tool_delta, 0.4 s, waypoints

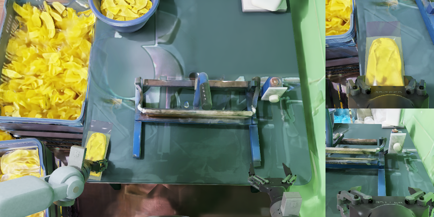R 337 1177 203, -1 62 78, 100 1 1, 103. L -246 1298 245, 8 91 41, 98 0 -19, 78. Camera 1306, 0 95 32, 100 0 0

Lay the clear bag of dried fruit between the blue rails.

R502499500500500500501 L502500500500501500457
